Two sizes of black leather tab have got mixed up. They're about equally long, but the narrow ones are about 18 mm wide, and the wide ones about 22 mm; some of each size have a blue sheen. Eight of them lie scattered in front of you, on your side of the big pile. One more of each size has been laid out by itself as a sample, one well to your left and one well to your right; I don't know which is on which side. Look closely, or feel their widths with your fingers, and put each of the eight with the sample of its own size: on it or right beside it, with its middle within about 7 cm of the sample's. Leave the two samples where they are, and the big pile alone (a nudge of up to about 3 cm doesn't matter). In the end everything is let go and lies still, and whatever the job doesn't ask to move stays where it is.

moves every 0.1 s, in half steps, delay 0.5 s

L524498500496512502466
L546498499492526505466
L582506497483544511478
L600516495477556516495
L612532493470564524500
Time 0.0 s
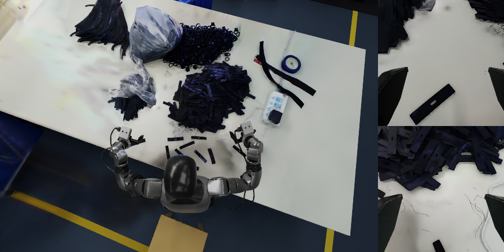C571 R561747329468565569592505538082e569732261 L425753327532565569593493463076e419740262

L609546489464564530500
L601558487464564538500
L597572483461562545500
L589580484466562554500
L581584487470562560500
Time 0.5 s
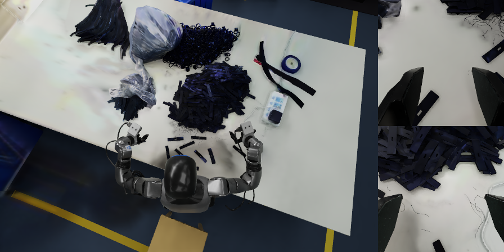C571 R561747329468565569592505538082e569732261 L442753327545574549577496436049e420735269

L569580489480560563500
L560574496488556563500
L540554499495542550500
L520536505501528538500
L505514510503512520500
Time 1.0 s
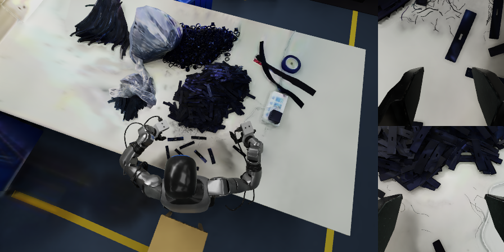C571 R561747329468565569592505538082e569732261 L468766325528596506532497405049e430726289

L505500512505506508500
L501494512
L503490512
L505490512
L505490510
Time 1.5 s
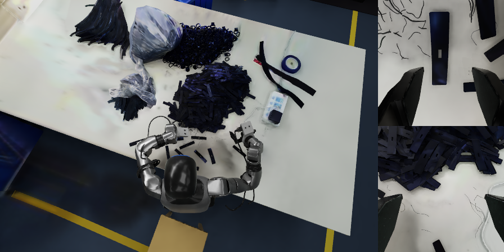C571 R561747329468565569592505538082e569732261 L476776323500600497506497400049e444724298

L503492508
L502496506
L502498504
hold
hold
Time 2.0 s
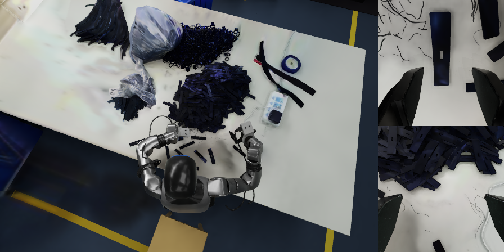C571 R561747329468565569592505538082e569732261 L475776324499600498506498400049e445724299

hold
L502504502
L502510502
L500516504500498500500
L500516502
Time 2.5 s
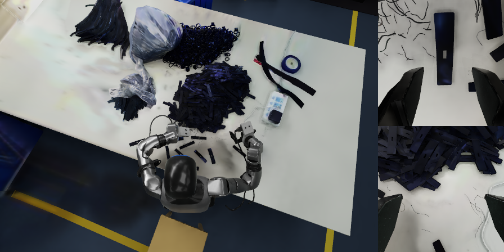C571 R561747329468565569592505538082e569732261 L475776324499600498506498400049e446724299

L500516502
L500518502
L500518502
L500518502
L500518500
L500516498500498500500
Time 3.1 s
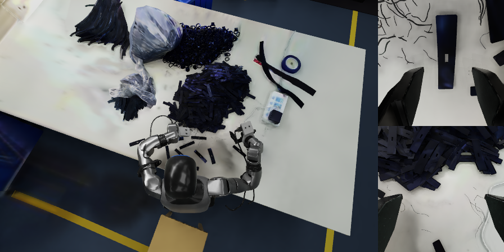C571 R561747329468565569592505538082e569732261 L476778325499600498507499400049e446725299

L500514498
L500512498
L498514498
L498514498
L500514498
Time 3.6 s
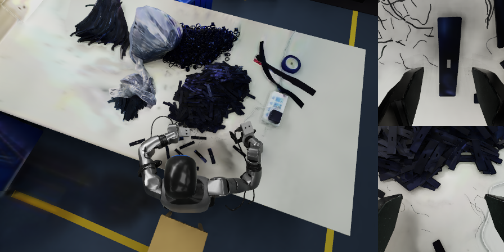C571 R561747329468565569592505538082e569732261 L476781325499600499507499400049e447728299

L500514498
L500516498
L500516498
L498520494
L500500500500500500500
